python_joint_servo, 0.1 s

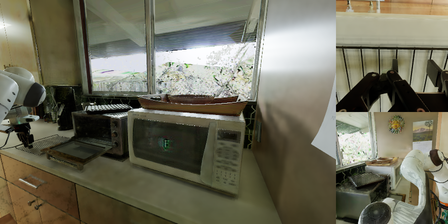R joints 33 40 40 -89 -36 121 77, 321 634 31, 9 2 -100, -13 99 0, 47. Camera 31 -590 422, 86 47 -18, 48 -88 0
arm.servo_j([0.571, 0.704, 0.703, -1.552, -0.635, 2.107, 1.337])
arm.gripper.move(0.047)

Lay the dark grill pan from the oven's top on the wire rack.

arm.servo_j([0.553, 0.548, 0.730, -1.595, -0.646, 1.916, 1.192])
arm.gripper.move(0.087)
